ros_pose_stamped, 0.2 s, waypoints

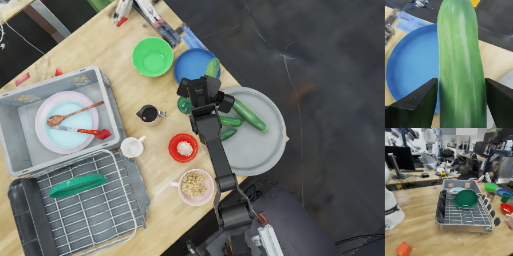R 495 -302 128, 44 -55 -71, -86 -49 -16, 39. Camera 331 -94 1054, 9 -8 -99, -65 -76 0
pose: {position: {x: 0.4951, y: -0.3015, z: 0.1282}, orientation: {x: 0.785, y: -0.489, z: 0.360, w: 0.123}}
gripper: {position: 0.0385}

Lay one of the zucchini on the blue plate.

pose: {position: {x: 0.5352, y: -0.3039, z: 0.1280}, orientation: {x: 0.818, y: -0.433, z: 0.357, w: 0.130}}
gripper: {position: 0.0344}
